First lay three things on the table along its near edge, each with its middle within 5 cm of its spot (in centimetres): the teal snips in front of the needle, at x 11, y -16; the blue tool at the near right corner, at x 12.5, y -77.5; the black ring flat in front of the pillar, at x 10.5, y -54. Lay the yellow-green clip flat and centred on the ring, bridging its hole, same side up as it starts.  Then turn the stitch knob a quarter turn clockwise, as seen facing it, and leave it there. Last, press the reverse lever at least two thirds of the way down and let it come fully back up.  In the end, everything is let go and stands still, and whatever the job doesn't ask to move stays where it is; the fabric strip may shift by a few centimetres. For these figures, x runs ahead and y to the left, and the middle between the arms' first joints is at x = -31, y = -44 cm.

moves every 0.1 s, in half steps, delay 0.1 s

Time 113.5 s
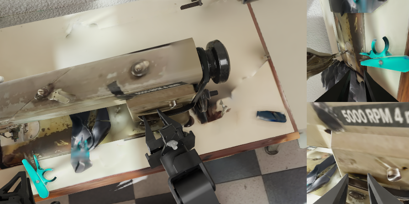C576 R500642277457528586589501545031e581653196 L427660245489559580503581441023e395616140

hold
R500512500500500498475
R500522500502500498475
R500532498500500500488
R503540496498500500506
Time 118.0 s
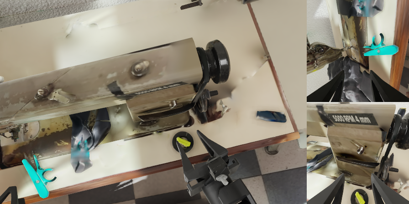C576 R520637263457527586589497546044e601652185 L430649236489558581503582442044e391608134

R523492486 L499500494
R523492488 L499502494
R523492488 L501500494
R521494486 L501500494
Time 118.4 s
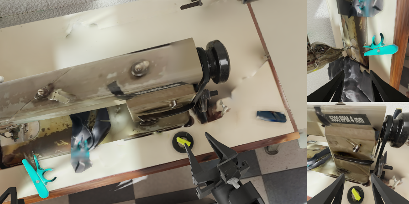C576 R524636262457528586589498545044e604651183 L430649235489558581503582442044e391608134

R519492487 L501500494
R516494489
R510496490
R506498491
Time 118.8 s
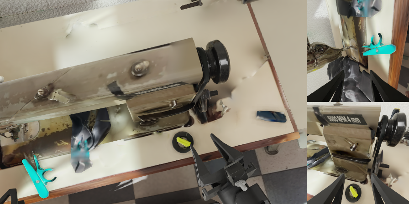C576 R526636261457528586589498545044e607651182 L430649235489558581503581442044e391607133

R506496491
R506496491
R506496491
R503498494
hold
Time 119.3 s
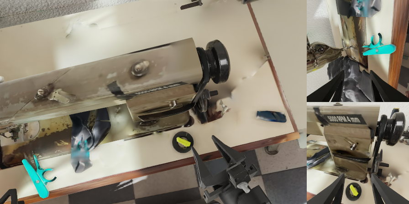C576 R526635260457528586589499545044e607651181 L430649234489558581503581442044e391607133

hold
hold
hold
hold
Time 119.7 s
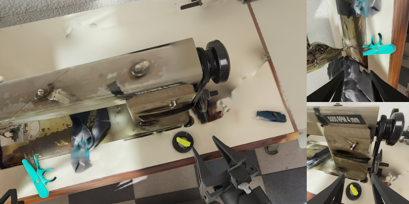C576 R526635260457528586589499545044e607651181 L430649234489558581503581442044e391607133

hold
hold
hold
hold
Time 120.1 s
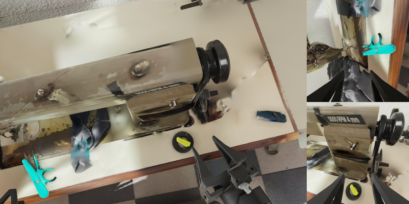C576 R526635260457528586589499545044e607651181 L430649234489558581503581442044e391607133

hold
hold
hold
hold
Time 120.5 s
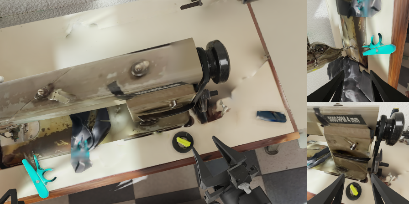C576 R526635260457528586589499545044e607651181 L430649234489558581503581442044e391607133

done
